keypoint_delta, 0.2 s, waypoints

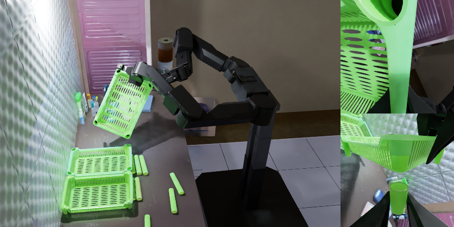R -95 924 1615, -93 24 -28, -34 -86 38, 24. L -172 871 1579, -22 66 72, 37 -63 69, 13. Base. Camera 1223, 0 56 83, 100 0 0

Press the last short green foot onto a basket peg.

R493499500492480511508522493 L500500500495508491505492509
